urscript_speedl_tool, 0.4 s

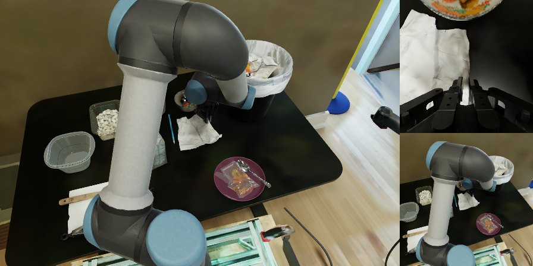R 33 814 798, 0 100 0, 82 0 57, 9. Camera 866, 0 75 66, 100 0 0

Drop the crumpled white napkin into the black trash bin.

speedl(in_tool([0.000, -0.029, -0.244, 0.00, 0.00, 0.00]), a=5)
rq_move(255)
